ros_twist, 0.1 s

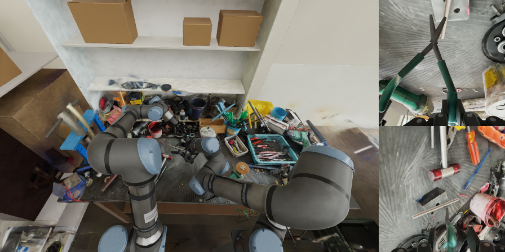R 490 49 190, 46 45 -76, 28 74 61, 41. L 591 38 181, -26 -62 -74, 96 -22 -16, 14. Camera -49 12 985, 67 0 -74, 2 -100 2

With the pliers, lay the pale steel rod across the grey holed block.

right_twist: {linear: {x: -0.013, y: -0.006, z: 0.011}, angular: {x: 0.00, y: 0.00, z: 0.00}}
right_gripper: {position: 0.042}
left_twist: {linear: {x: -0.009, y: 0.000, z: 0.003}, angular: {x: 0.00, y: 0.00, z: 0.00}}
left_gripper: {position: 0.000}
